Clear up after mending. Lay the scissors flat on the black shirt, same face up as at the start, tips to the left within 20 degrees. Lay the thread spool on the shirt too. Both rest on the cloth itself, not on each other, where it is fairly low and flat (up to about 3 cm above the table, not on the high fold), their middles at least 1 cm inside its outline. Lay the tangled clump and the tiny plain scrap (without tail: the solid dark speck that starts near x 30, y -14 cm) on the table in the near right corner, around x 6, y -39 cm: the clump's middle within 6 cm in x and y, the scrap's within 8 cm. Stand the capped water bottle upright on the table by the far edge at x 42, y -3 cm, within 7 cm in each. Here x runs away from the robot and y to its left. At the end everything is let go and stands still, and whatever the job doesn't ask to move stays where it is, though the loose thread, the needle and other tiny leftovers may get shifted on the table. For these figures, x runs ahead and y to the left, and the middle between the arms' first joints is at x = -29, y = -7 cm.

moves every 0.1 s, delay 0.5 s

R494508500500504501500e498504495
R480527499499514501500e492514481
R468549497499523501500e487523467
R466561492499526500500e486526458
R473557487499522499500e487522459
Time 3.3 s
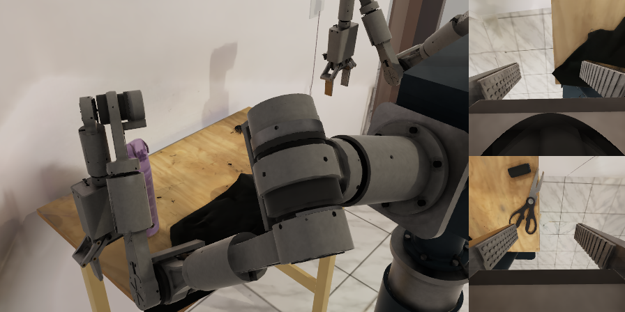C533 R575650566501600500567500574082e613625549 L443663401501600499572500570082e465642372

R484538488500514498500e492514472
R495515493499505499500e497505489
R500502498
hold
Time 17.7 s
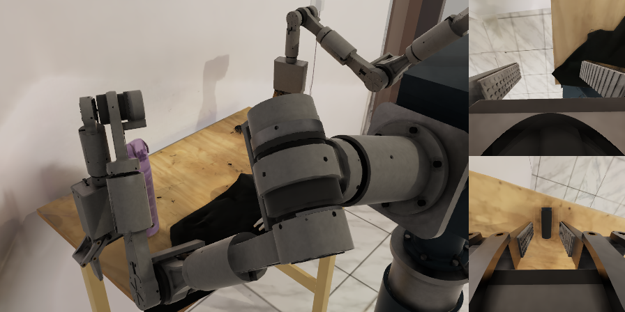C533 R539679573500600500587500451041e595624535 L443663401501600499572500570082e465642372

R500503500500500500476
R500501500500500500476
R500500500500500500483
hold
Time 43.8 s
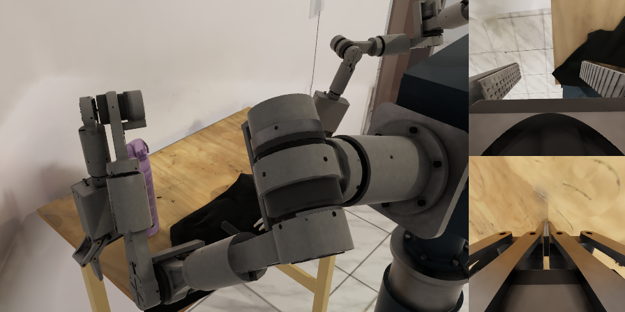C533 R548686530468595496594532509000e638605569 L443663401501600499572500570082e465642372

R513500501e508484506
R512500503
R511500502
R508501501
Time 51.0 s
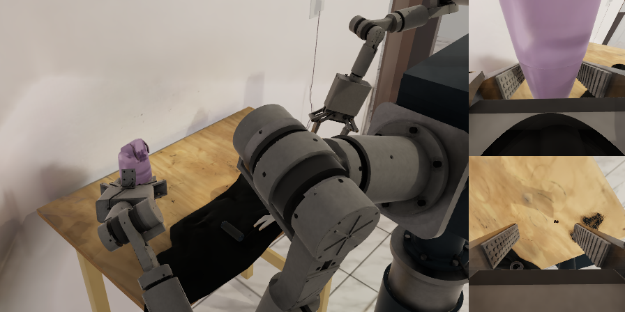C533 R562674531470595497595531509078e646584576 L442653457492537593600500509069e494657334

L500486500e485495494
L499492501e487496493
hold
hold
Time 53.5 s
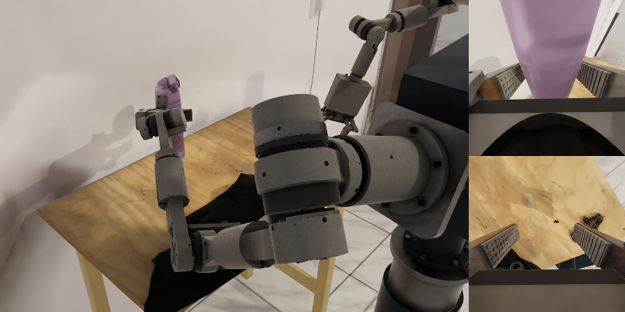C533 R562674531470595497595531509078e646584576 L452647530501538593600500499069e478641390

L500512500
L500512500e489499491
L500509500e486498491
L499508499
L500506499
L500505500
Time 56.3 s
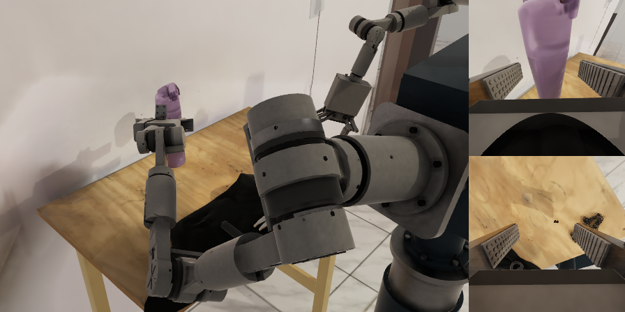C533 R562674531470595497595531509078e646584576 L452649521501537593600500499078e470643377

L499495495
hold
hold
hold
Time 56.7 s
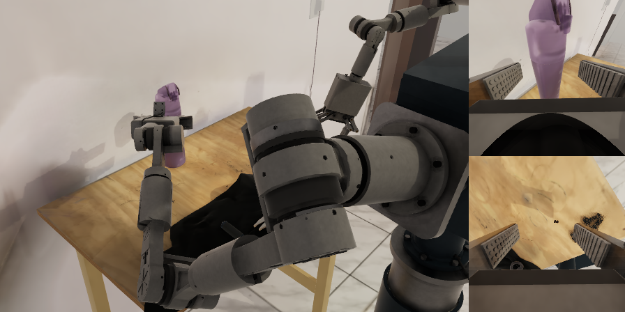C533 R562674531470595497595531509078e646584576 L452645517501537593600500499078e467642374

hold
hold
hold
hold
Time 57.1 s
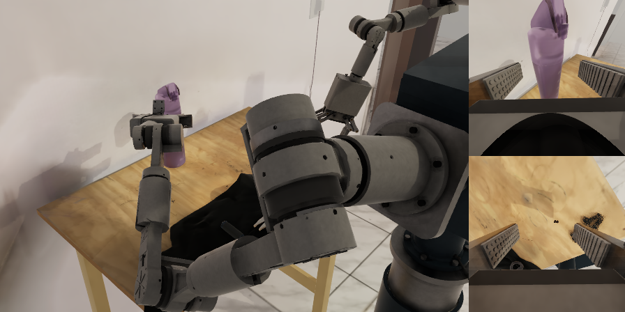C533 R562674531470595497595531509078e646584576 L452643514501537593600500499078e467642372

hold
hold
hold
hold
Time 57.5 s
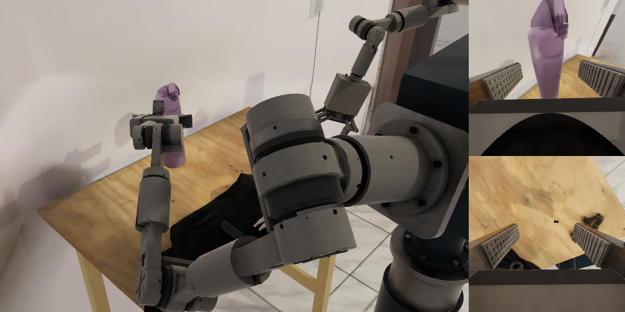C533 R562674531470595497595531509078e646584576 L452643514501537593600500499078e467642372

hold
hold
hold
hold
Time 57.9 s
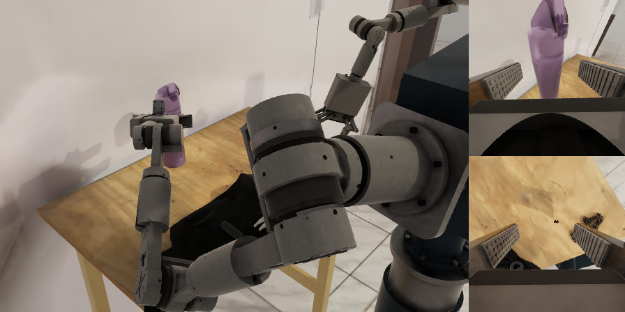C533 R562674531470595497595531509078e646584576 L452643514501537593600500499078e467642372

done
